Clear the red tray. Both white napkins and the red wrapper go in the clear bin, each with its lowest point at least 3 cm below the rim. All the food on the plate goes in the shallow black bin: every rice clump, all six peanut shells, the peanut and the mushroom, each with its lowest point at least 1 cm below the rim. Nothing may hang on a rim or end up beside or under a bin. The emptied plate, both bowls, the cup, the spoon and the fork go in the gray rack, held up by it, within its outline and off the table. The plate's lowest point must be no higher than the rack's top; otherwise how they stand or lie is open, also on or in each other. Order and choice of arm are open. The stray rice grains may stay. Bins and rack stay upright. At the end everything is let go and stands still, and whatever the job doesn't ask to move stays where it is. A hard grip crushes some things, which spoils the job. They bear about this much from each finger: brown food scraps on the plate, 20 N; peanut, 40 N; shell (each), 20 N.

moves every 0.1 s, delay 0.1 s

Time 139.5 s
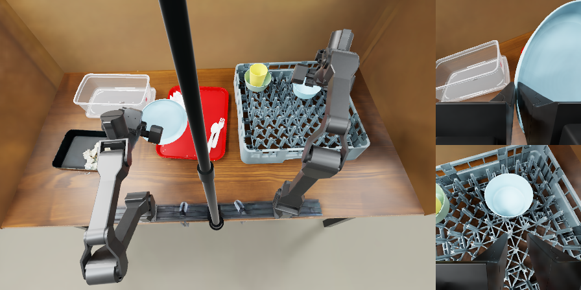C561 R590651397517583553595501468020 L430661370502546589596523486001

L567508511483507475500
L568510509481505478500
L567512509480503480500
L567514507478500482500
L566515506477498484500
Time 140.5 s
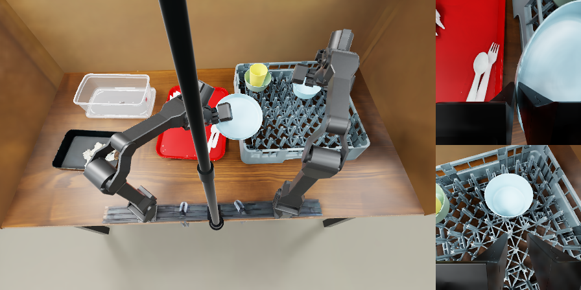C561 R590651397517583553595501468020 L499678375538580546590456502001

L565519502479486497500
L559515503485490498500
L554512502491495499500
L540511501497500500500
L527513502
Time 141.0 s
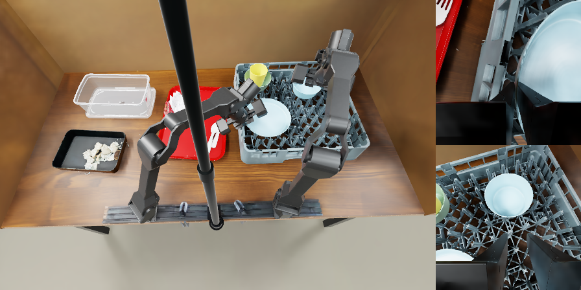C561 R590651397517583553595501468020 L528687375534589530586457527001

L512515502
L505514501
L501507500500500500516
L500502500500500500516
L499500500500500500513
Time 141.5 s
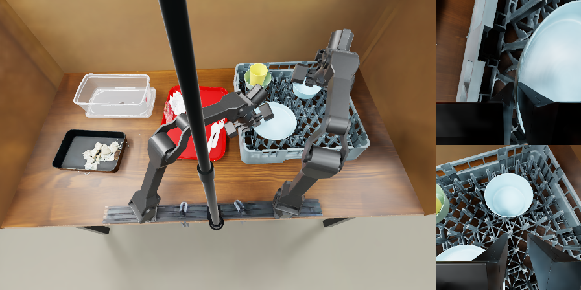C561 R590651397517583553595501468020 L534693375535589530587457526011

hold
hold
hold
L497492499
L494486498
L479475504501500501500
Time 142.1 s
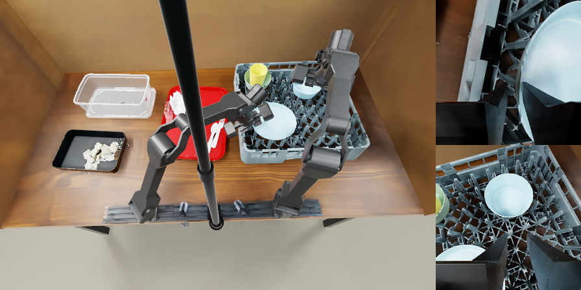C561 R590651397517583553595501468020 L533691375534589530587458527015

L466469510503499503500
L453480523505498507528
L446494533506496510528
L441502538506496512540
L441501538505496512523
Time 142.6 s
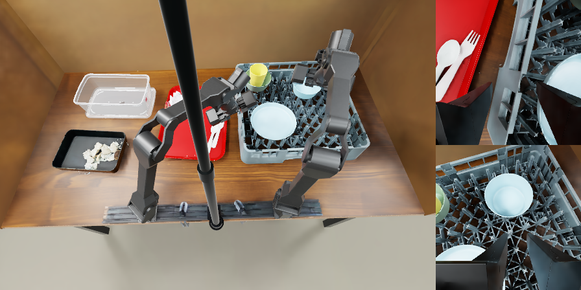C561 R590651397517583553595501468020 L512682385524590537589465527051

L442501537504496512530
L442503537503496513514
L442506538502496513507
L442509537501497513500
L443515537500497513500
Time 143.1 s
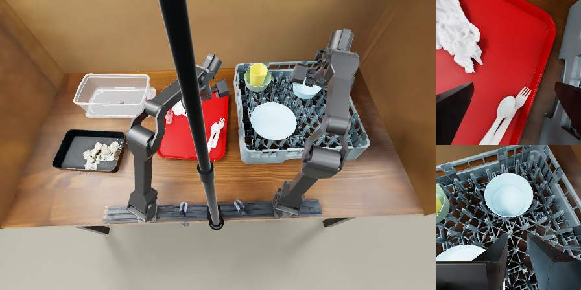C561 R590651397517583553595501468020 L482684404503591542593483531086

L445519536499498513500
L447522535498498513500
L448524534497499512500
L456523528496500510500
L463519524496500509500
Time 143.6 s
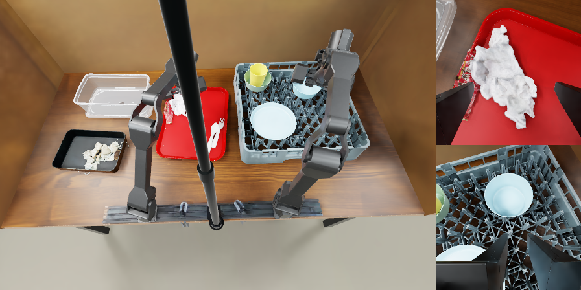C561 R590651397517583553595501468020 L454694421483590539594503534086

L477511516498500506500
L485507509499500503500
L493504504
L497501502
hold
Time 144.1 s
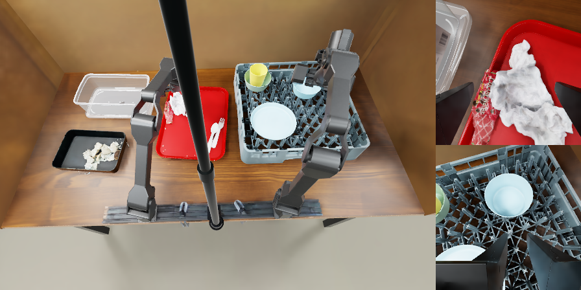C561 R590651397517583553595501468020 L445699427476590536594511533086

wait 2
L501509501
L502518501500500501500
L500528503
L497532506
L497526506
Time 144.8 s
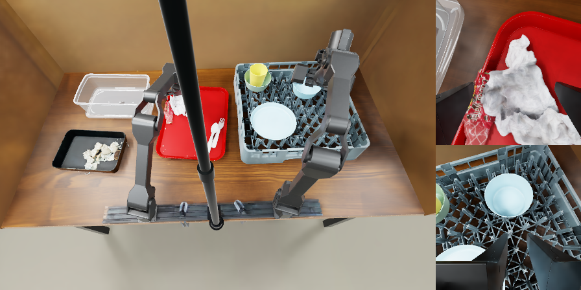C561 R590651397517583553595501468020 L445706427476590537594512533086

L497519503
L499509501499499500460
L500504500499500500460
L500501500500500500460
L500501500500500500477
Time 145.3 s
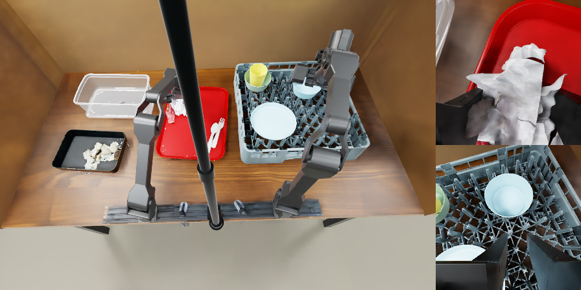C561 R590651397517583553595501468020 L444712429475590536593512534047

L500501500500500500484
L500500500500500500485
L500501499500500500485
L500500500500500500485
L500494499
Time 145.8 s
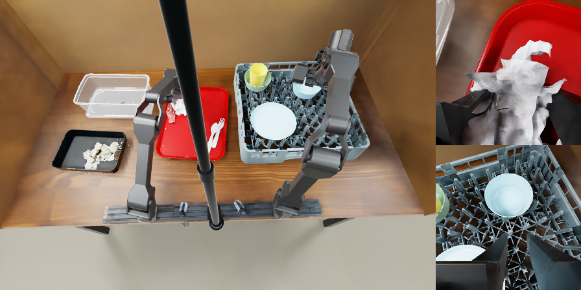C561 R590651397517583553595501468020 L444712429475590536593512534043

L500487499
L501477498
L501469498
L501474499
L500484499
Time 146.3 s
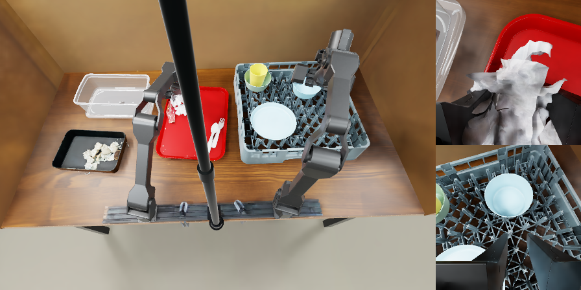C561 R590651397517583553595501468020 L444703428475590536593512533043

L500493500
L500497500
hold
hold
hold
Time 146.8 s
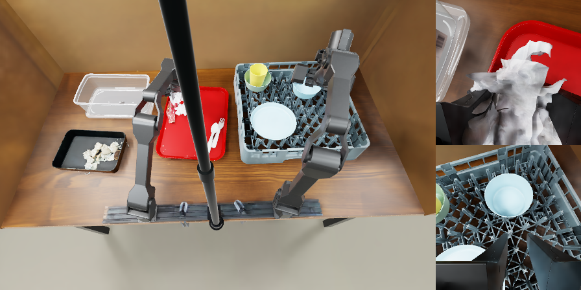C561 R590651397517583553595501468020 L445701428475590536594512533043

hold
hold
hold
hold
L495493500
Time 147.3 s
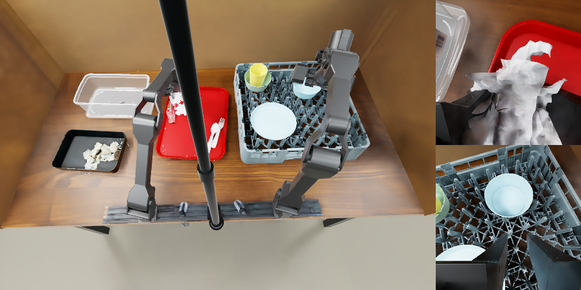C561 R590651397517583553595501468020 L445701428475590536593512533043

L491485500501501501490
L480465500503504503490
L472450500504506504490
L457450500504505506490
L448456501504503507490
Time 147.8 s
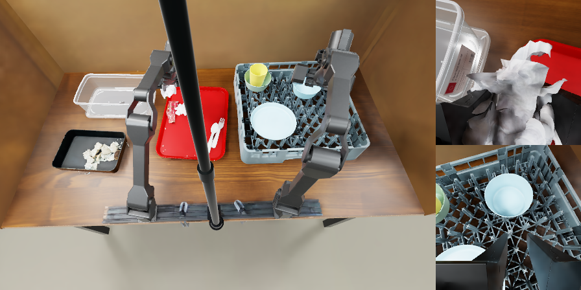C561 R590651397517583553595501468020 L435686429474588541595514529043

L437476502503501508490
L430490502503499508490
L428500502503498509490
L429500503502498509490
L429498503502498509490
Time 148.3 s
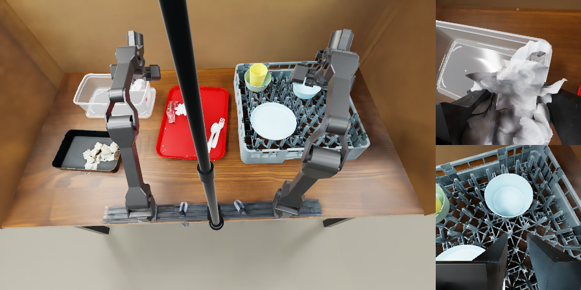C561 R590651397517583553595501468020 L402677430463581545592525530043

L429498503501499509490
L428500502501499510490
L428499502500499511490
L441510503500499509490
L452521502500499507490
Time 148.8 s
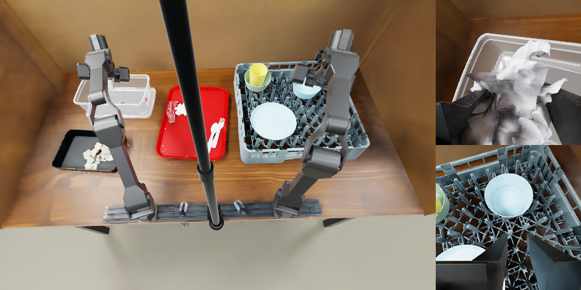C561 R590651397517583553595501468020 L366677431449573546586539532043

L476538503499500503490
L491547502
L499547502
L500545502
L500532501
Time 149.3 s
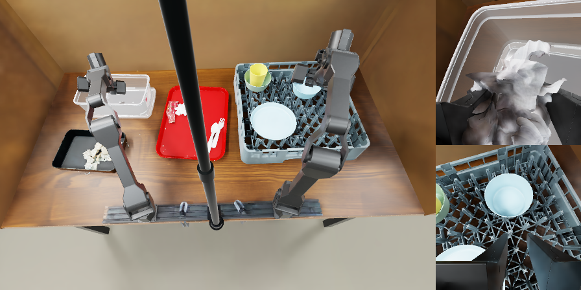C561 R590651397517583553595501468020 L357696431447572545584543532043

L500522501
L500508501501500501530
L500503501500500501530
L500500500500500500522
hold
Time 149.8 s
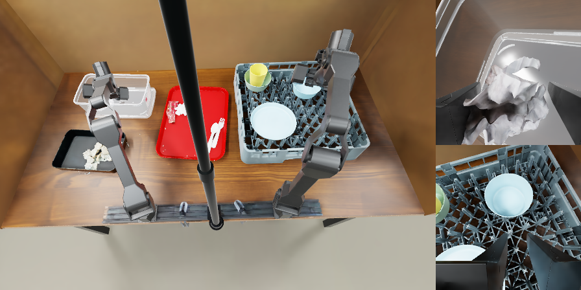C561 R590651397517583553595501468020 L357704431446571545584544532072

hold
hold
hold
hold
hold
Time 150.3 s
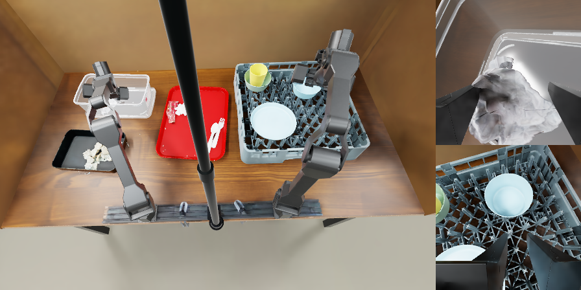C561 R590651397517583553595501468020 L357704431446571545584543532071

L500492500
L500483499
L502460499499501500500
L504444498
L527451494493512500500
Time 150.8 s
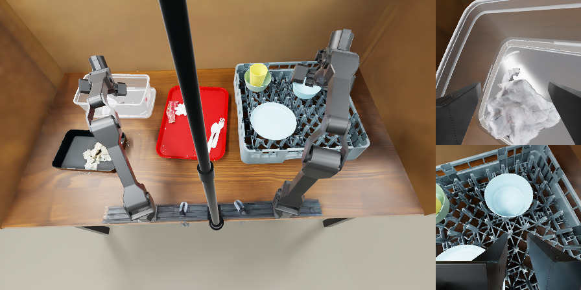C561 R590651397517583553595501468020 L357694431447572545585543532071

L551468491487523499500
L568489489483531499506
L570498488483532499506
L571502488484534499507
L572502487484535499500
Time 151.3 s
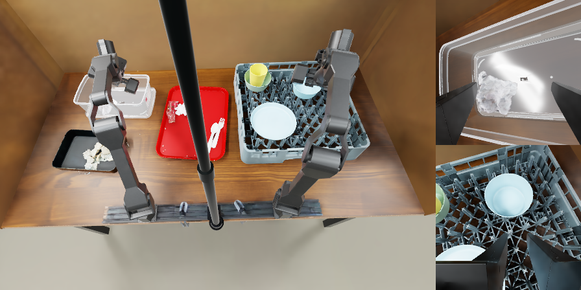C561 R590651397517583553595501468020 L385682428468583545589543483078

L572506487485536499500
L571509488485537499500
L569516488486538499500
L569520489487538499500
L566525489488536498500
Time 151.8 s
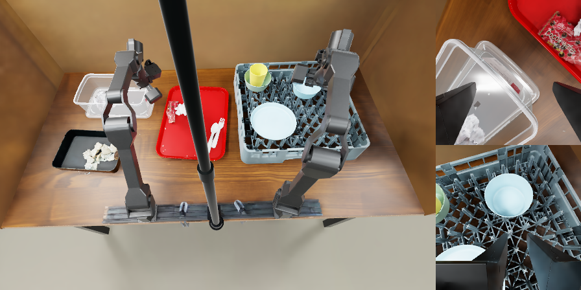C561 R590651397517583553595501468020 L422687422497594533558528424081

L564528489488536498500
L555526491490531498500
L545521492492526498500
L530513495495517498500
L518509496497510499500
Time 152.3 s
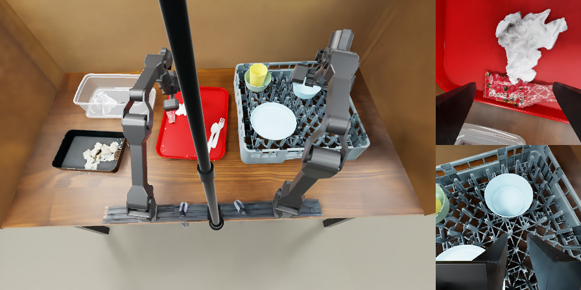C561 R590651397517583553595501468020 L450699417514598512511511401081

L507504499499505500500
L503501500
hold
hold
hold
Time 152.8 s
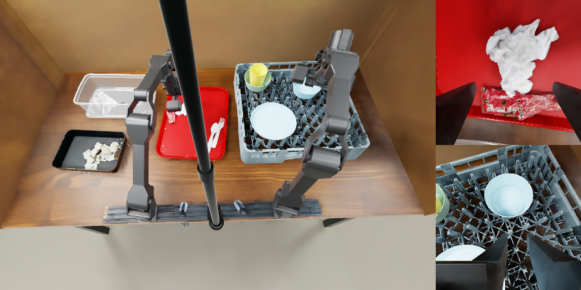C561 R590651397517583553595501468020 L454701416515598509504509400081

hold
L503508500500498499500
L506516500501497499500
L507527501
L505532502
L503527502
L501519501
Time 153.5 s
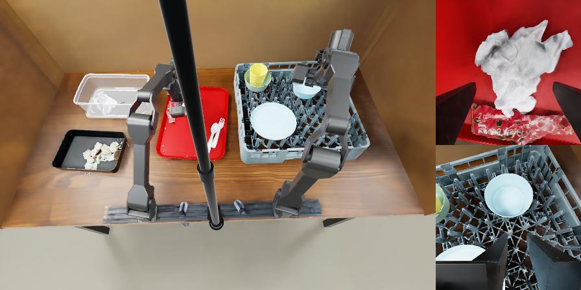C561 R590651397517583553595501468020 L456712417516598510507509401081

L501508501500500500460
L500503500500500500460
L500501500500500500460
L500501500500500500476
L500500500500500500488
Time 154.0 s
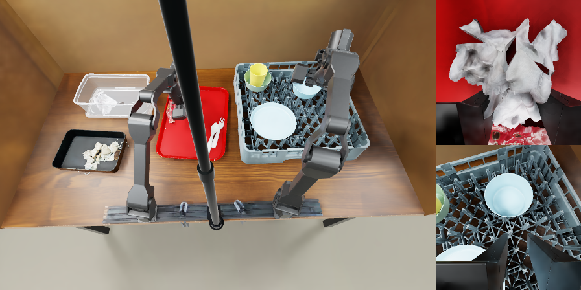C561 R590651397517583553595501468020 L457715417516598510507509401032

L500500500500500500490
L500500500500500500492
L500500500500500500492
L500500500500500500492
hold
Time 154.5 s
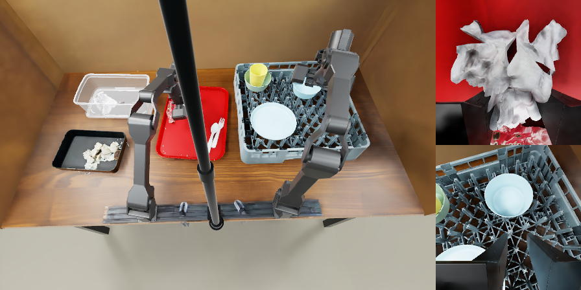C561 R590651397517583553595501468020 L457715417516598510507510401030

L500493500
L499487499
L499476499
L499470499
L500474500
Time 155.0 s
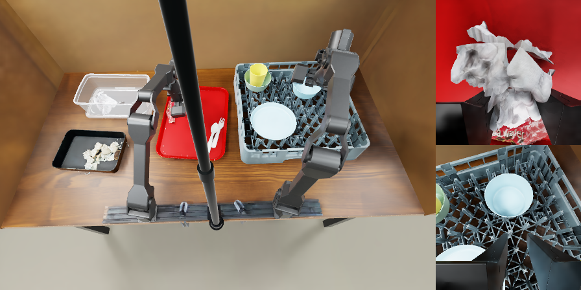C561 R590651397517583553595501468020 L456709417516598510507509401030

L500483500
L500493500
hold
hold
hold
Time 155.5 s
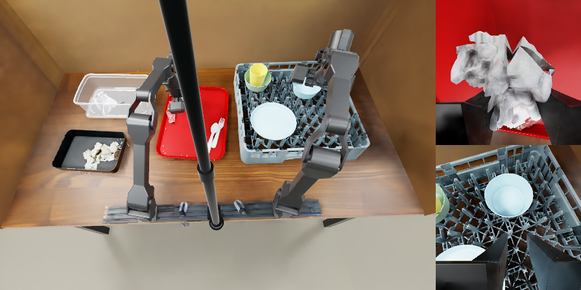C561 R590651397517583553595501468020 L456703416516598510507509401030

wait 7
L495491501501496499490
L491483502502492499490
L480464504504483497490
L472450506505476496490
L455452509507468494490
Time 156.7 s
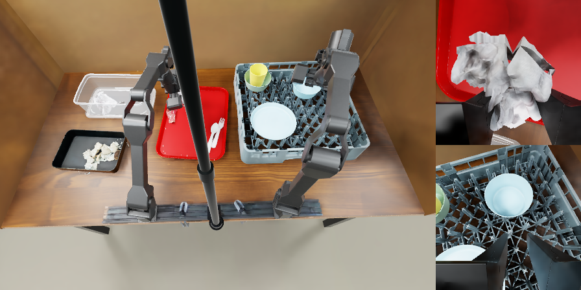C561 R590651397517583553595501468020 L451693418516597517523513403029

L443463511508464493490
L433482514508462492490
L429494515508463492490
L428501515508464492490
L428500515508464492490
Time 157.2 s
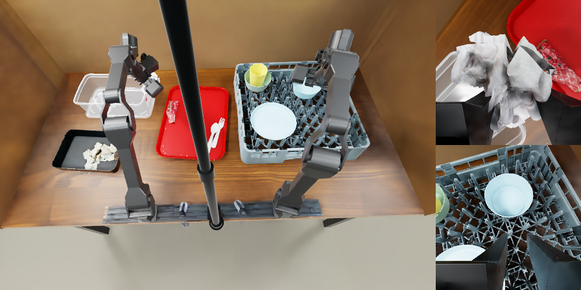C561 R590651397517583553595501468020 L419681425509592539577519438029

L428499515509465492490
L428500516510467492490
L433505515510470492490
L439510513509473492490
L463528509506484495490
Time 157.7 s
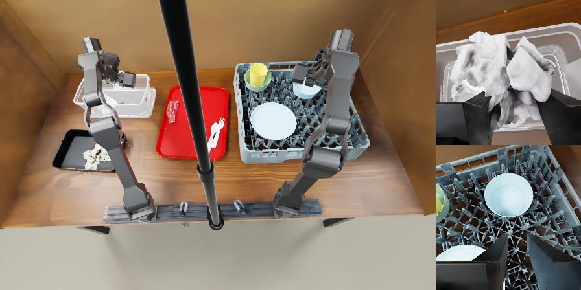C561 R590651397517583553595501468020 L384682432493584554599512494029

L483543505503493498490
L496551503
L498547502
L500534501
L500523500
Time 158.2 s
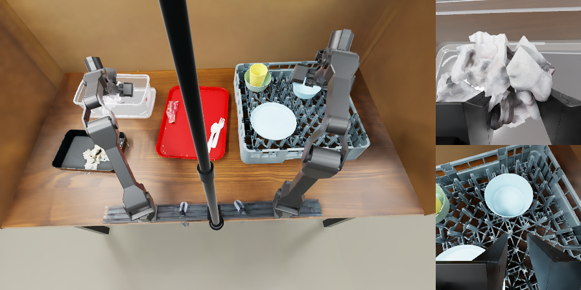C561 R590651397517583553595501468020 L376702433489582557599510505029

L500509500500500500540
L500503500500500500540
L500501500500500500530
L500501500500500500508
hold
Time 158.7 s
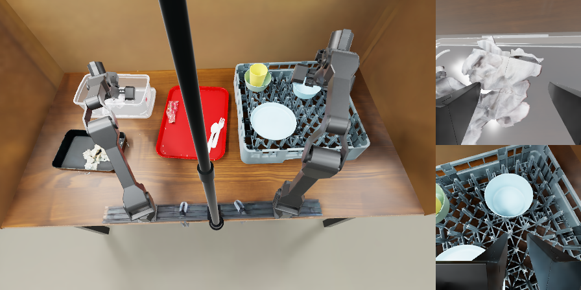C561 R590651397517583553595501468020 L376705433489582557599510505071

hold
hold
hold
hold
hold
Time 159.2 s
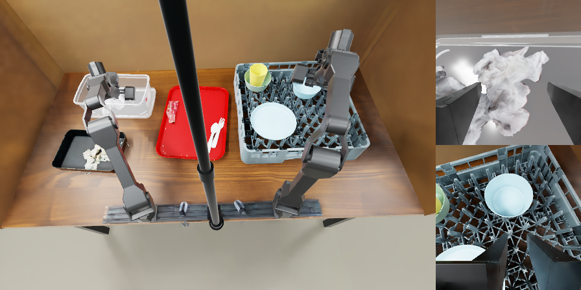C561 R590651397517583553595501468020 L376706433489582557599510505069

hold
hold
L500490500
L501482500
L501461499
L501444497
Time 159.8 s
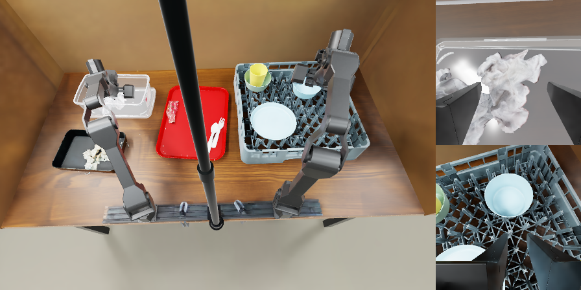C561 R590651397517583553595501468020 L376701433489582557599509505069

L521450483495499497500
L539465470491499494500
L553486461487499493482
L556497458487499493482
L558507458486500494485
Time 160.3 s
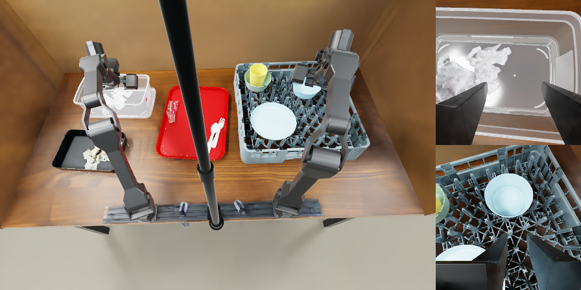C561 R590651397517583553595501468020 L392683421495589546600503506051

L559510460485501494500
L559520468484502496500
L559529474484503497505
L556539483484503498500
L552545490485503499500
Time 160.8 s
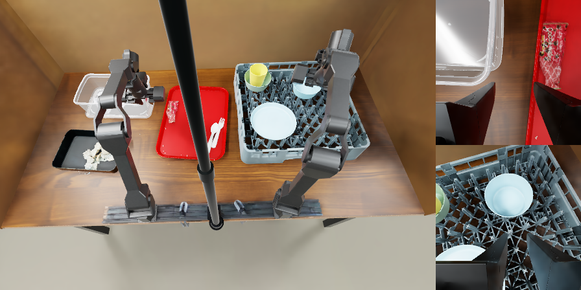C561 R590651397517583553595501468020 L423692404503598521600497503041

L543541495487503501500
L536535497489502501500
L523522499494501501500
L515515499496501501500
L506507499
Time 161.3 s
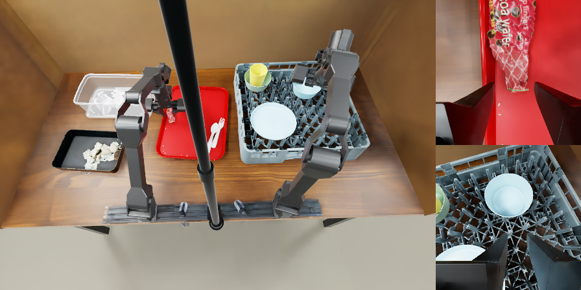C561 R590651397517583553595501468020 L441709400502600503600498500041

hold
hold
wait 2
L500504501500498500500
L500509502500496500500
L499514501
